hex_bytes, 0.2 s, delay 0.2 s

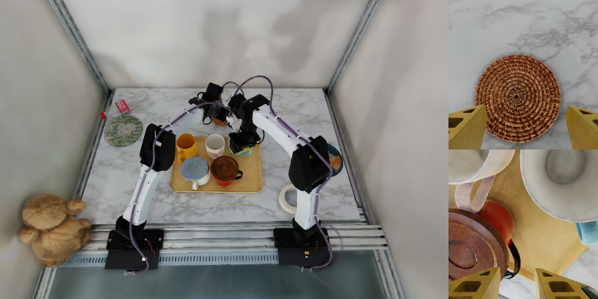R 63 811 486, -16 98 -7, 88 17 45, 26. L -7 880 742, 31 76 57, 87 1 -49, 59. Camera 951, 0 85 52, 100 0 0

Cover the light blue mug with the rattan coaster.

8068027FF800800800B9E8008008008008008005D0
